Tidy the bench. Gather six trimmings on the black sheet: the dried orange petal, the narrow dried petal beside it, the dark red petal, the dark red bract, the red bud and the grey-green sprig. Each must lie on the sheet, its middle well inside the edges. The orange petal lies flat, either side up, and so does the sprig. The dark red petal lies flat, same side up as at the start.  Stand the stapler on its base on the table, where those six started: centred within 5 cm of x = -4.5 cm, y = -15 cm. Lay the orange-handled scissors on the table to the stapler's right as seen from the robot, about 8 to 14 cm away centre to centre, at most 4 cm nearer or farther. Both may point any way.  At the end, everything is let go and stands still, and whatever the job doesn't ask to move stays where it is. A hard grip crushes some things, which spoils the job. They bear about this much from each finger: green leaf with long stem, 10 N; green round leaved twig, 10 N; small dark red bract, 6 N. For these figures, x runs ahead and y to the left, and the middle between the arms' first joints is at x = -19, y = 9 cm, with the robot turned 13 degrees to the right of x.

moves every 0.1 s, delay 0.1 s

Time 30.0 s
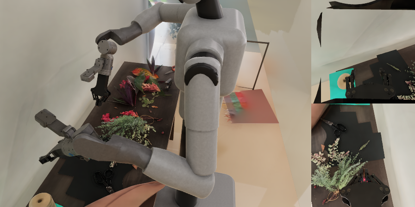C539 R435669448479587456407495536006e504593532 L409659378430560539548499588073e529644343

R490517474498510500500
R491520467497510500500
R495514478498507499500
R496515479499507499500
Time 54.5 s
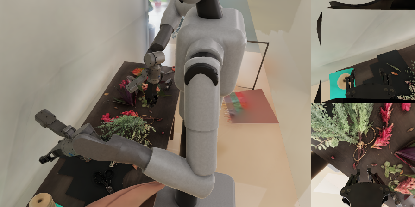C539 R494693482491599494441499581022e528587550 L409659378430560539548499588073e529644343

R523513501
R518514501
R515516502501500499500
R518517502502500498500
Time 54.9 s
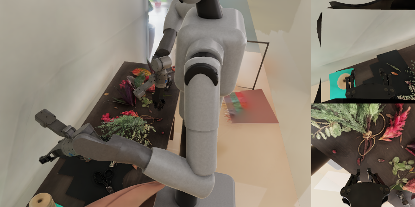C539 R505700482494600495441500580022e529591550 L409659378430560539548499588073e529644343

R512514501
R509510501501500499500
R506509502
R503509501
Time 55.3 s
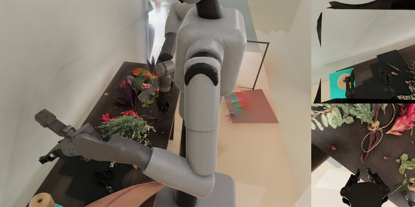C539 R508704482495600496441500580022e529594549 L409659378430560539548499588073e529644343

R503508501
R502507501
R502507501
R502507500
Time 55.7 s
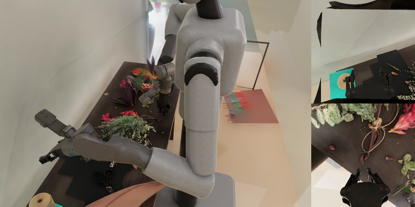C539 R509707482495600497441500580022e529595548 L409659378430560539548499588073e529644343

R502507500
R501505501
R501503501e503504500
Re504504500
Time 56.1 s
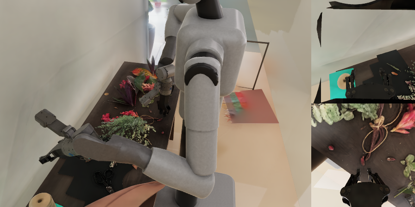C539 R510709481495600496440500580022e528596548 L409659378430560539548499588073e529644343

hold
R499500503
R499500503
R499500502
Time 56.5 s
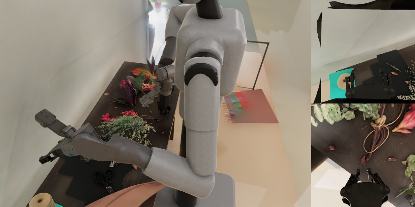C539 R510709481495600496441500580022e529597548 L409659378430560539548499588073e529644343

hold
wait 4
R499502499502500497500
R498504498503500495500
R495504495503500496500
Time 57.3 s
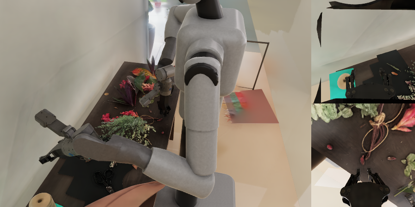C539 R510710482498600499441500581022e528598547 L409659378430560539548499588073e529644343

R496504496503500496500
R497505495503500495500
R498506496503500495500
R498506497502499497500
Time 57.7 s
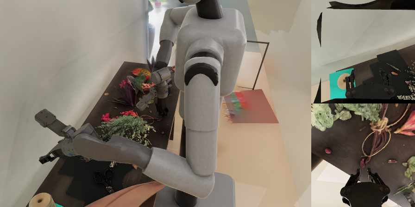C539 R508712481506600504441500581022e521600543 L409659378430560539548499588073e529644343

R500507498502499497500
R501507497502500497500
R501505497
R501502498
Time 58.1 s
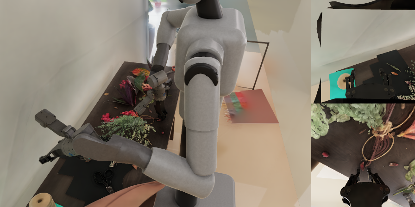C539 R508714481508599507441499581022e518602540 L409659378430560539548499588073e529644343

R502502498
R502502498
R502502498
R500500500
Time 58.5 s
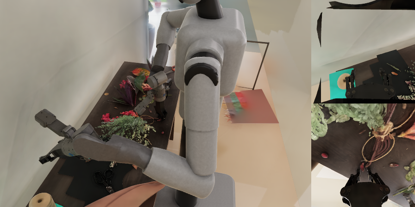C539 R508714481508599507441499581022e518602540 L409659378430560539548499588073e529644343

hold
hold
hold
R500501500
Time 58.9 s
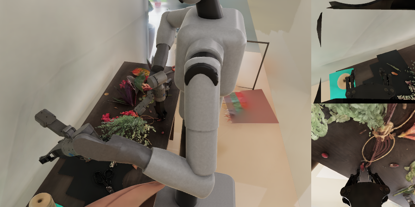C539 R508715481509599507441500581022e518602540 L409659378430560539548499588073e529644343

R500502500
R500503500500500500485
R500503500501500500485
R501500499500500500491
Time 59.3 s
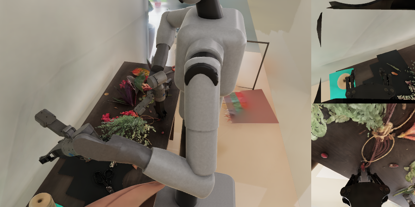C539 R507715482508599507441499581010e518602540 L409659378430560539548499588073e529644343

R502499498
R502498499
R501498499
R501495499
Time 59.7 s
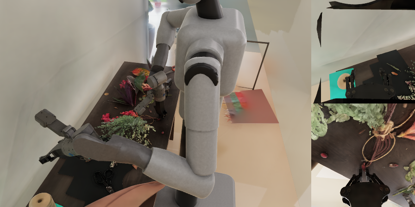C539 R508714481508599507441499581010e518602541 L409659378430560539548499588073e529644343

R501493499
R500484499
R500476499
R498484498
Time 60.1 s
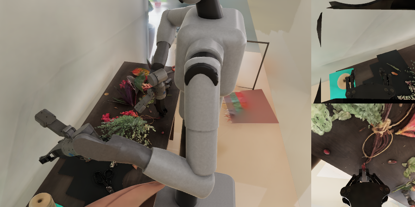C539 R508709481509599507441500581010e519600542 L409659378430560539548499588073e529644343

R498495499
hold
hold
R491487499500500501500
R481474500499500502500
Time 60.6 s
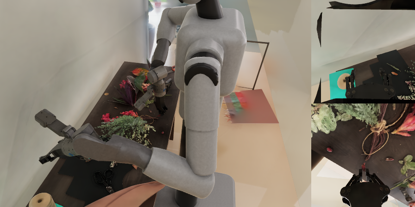C539 R507706481509599507441500581010e519597543 L409659378430560539548499588073e529644343

R466466499497500505500
R460464499497501506500
R455464497496501506500
R452466496496500506500
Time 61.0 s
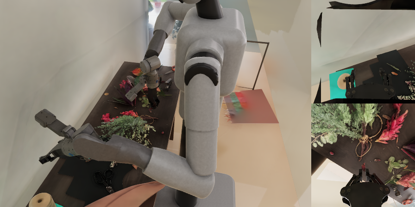C539 R493692481503600503441500581010e518590544 L409659378430560539548499588073e529644343

R450468495497500506500
R450468492497500506500
R450468486496500506500e481478490
R451469484496501505500e479477488
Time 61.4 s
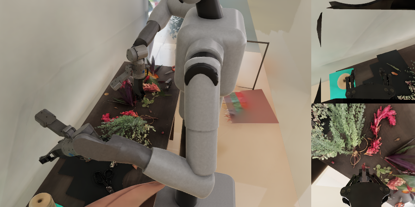C539 R476681478497600498442499581010e515584543 L409659378430560539548499588073e529644343

R452469481497500506500
R455469477497500506500
R463478473497500505500
R469487474497500504500e479487480
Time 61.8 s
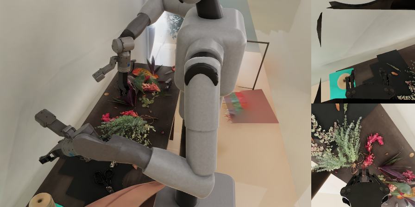C539 R456669470488599494442498582010e506577537 L409659378430560539548499588073e529644343

R474492473497500503500e480487479
R476500475498500504500
R480510472498500503500
R483516469497500502500
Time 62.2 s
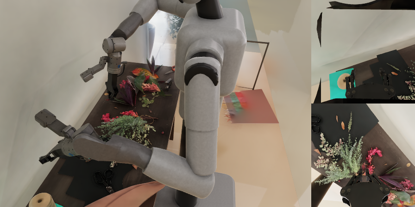C539 R446668459483598490443498582010e499576529 L409659378430560539548499588073e529644343

R490511479
R494512479498500502500e490503484
R491516473498500503500e487506480
R491519469498499503500
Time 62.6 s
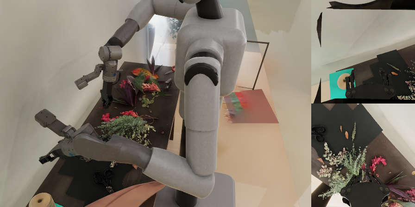C539 R441673449479597487443499582010e494579522 L409659378430560539548499588073e529644343

R495513481
R498515480498500501500
R495519473498500502500
R498524467498500502500
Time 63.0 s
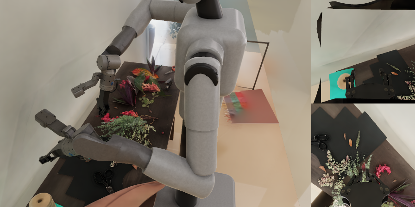C539 R438678442476596485443499582010e491583516 L409659378430560539548499588073e529644343

R500516479
R501517481499500501500
R497521476498500503500
R501526470497499502500e499528480
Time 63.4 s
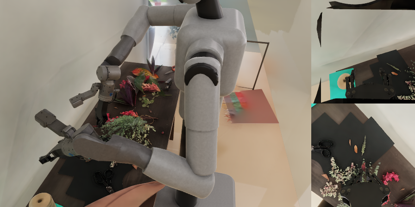C539 R436686431472594483444498583010e489590508 L409659378430560539548499588073e529644343

R503518481e501522488
R504520481498500500500
R501525478498500503500
R504530474497500502500
